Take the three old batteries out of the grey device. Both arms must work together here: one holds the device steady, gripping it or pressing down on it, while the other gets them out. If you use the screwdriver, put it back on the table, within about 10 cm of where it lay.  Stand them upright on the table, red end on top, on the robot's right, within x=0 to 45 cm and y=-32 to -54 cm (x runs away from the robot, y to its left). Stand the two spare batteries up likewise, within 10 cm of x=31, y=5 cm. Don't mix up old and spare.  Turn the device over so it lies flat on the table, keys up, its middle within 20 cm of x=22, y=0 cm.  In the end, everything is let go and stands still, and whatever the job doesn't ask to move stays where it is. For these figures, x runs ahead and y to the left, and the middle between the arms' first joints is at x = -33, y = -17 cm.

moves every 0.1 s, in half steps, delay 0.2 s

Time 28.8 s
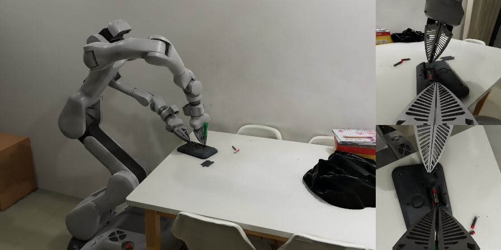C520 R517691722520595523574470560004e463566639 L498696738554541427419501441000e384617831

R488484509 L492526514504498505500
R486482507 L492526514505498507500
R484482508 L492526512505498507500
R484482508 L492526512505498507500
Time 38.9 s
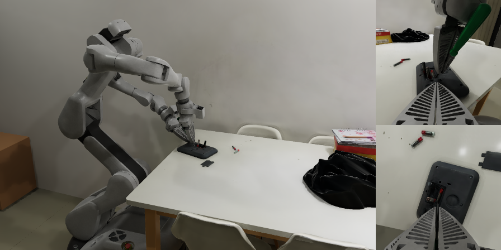C520 R503692729518596521469526408004e459586634 L498696738554541427419501441000e384617831

R512484491 L492526514504498505500
R512482491 L492526514504498505500
R514480491 L492526514504498505500
R515478488 L492526514505498507500
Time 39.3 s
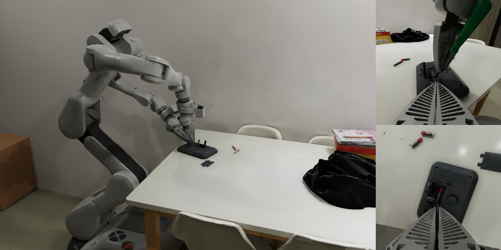C520 R503690729518596521469525408004e459585633 L498696738554541427419501441000e384617831

R517476487 L492526514505498507500
R518478485 L492526514505498507500
R520480484 L492526514505498507500
R519482482 L492526514505498507500
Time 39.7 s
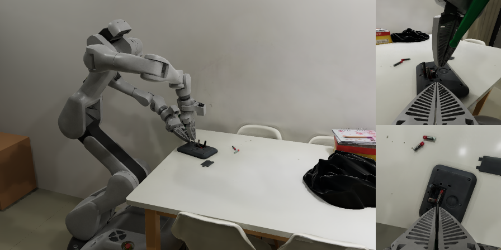C520 R504687728518596521469526408004e459584633 L498696738554541427419501441000e384617831

R523482481 L492526514504498505500
R522486479 L492526514504498505500
R522488479 L492526514504498505500
R522492479 L492526514505498507500
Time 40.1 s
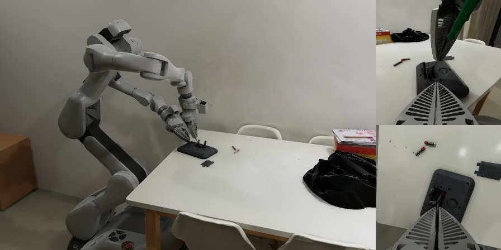C520 R506684727518596521469526408004e458582632 L498696738554541427419501441000e384617831

R522494479 L492526514505498507500
R520496478 L492526514505498507500
R516498481 L492526514505498507500
R512500485 L492526514505498507500
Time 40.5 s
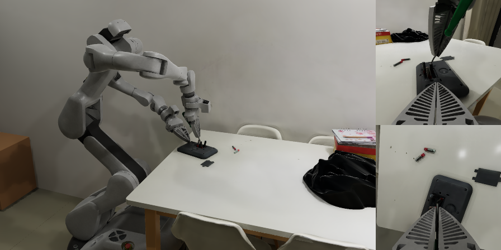C520 R510683724519596521469526409004e458581631 L498696738554541427419501441000e384617831

R508500488 L492526514504498505500
R504496492 L492526514504498505500
R500492496 L492526514505498507500
R501480497 L492526514505498507500
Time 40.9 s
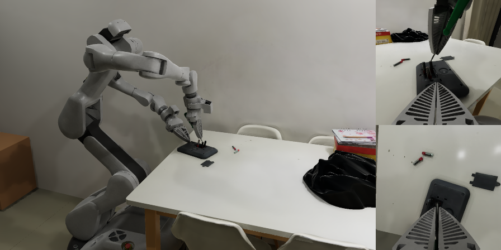C520 R513683722519596520468525409004e458581630 L498696738554541427419501441000e384617831

R501470497 L492526514505498507500
R500476500 L492526514505498507500
R498490501 L492526514505498507500
R496496501 L492526514504498505500
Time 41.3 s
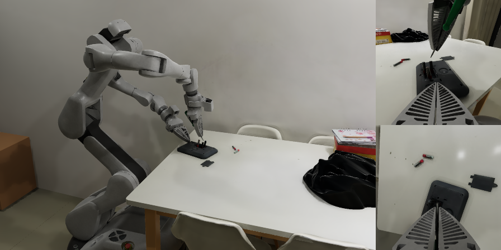C520 R513680721519596520468525409004e458579630 L498696738554541427419501441000e384617831

R498496501 L492526514504498505500
R498496501 L492526514504498505500
R498496501 L492526514505498507500
L492526514505498507500
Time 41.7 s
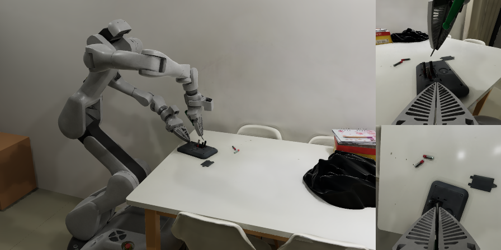C520 R513679721519596520468525409004e458579630 L498696738554541427419501441000e384617831

L492526514505498507500
L492526514505498507500
L492526514505498507500
R508504482501490487497 L492526514504498505500
R519508465501480474497 L492526514504498505500
R521512454502476470497 L492526514505498507500
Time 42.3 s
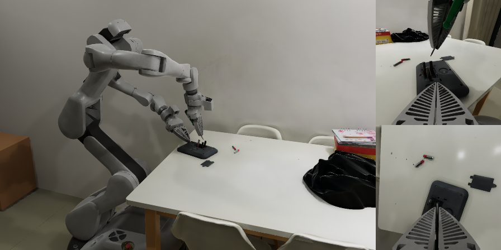C520 R514679720520596520470526408004e457579629 L499696738554541427419501441000e384617831

R524510455503476469497 L492526514505498507500
R522510456504476471497 L492526514505498507500
R522510456504478471497 L492526514504498505500
R521510454502478470497 L492526514504498505500
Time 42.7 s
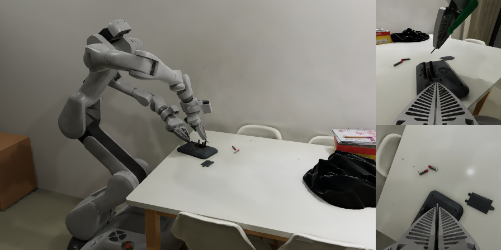C520 R519681712536589526493531405004e448579619 L499696738554541427419501441000e384617831

R521510454502478471497 L492526514505498507500
R522510456504476471497 L492526514505498507500
R523512453503476469497 L492526514505498507500
R522516449502478471497 L492526514505498507500
